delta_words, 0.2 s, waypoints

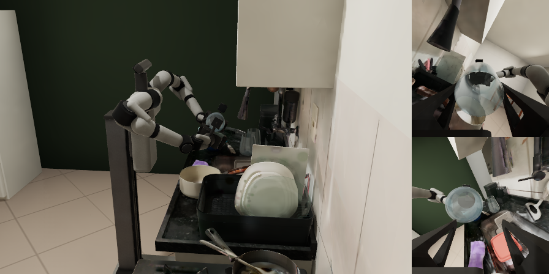R 50 582 1655, 37 -1 93, 84 42 -33, 89. L 53 563 1791, 7 -40 -91, -87 -47 14, 80. Camera 847, 0 34 94, 100 0 0

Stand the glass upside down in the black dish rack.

R left 26 down 3 away 32 tipaway 14 ccw 5 tipright 2 open 1 L right 0 tipaway 0 close 11
